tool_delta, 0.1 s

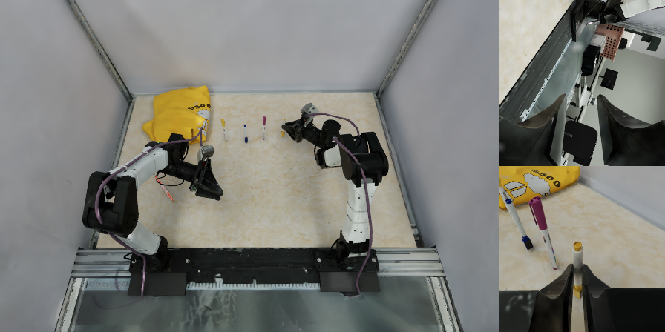R 113 859 653, -78 1 63, 63 2 78, 8. L -124 796 346, 91 36 -20, 37 -93 3, 32. Camera 961, -3 87 48, 100 3 0

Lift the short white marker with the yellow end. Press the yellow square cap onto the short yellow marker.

R492499500500499500492 L500500500500500500501
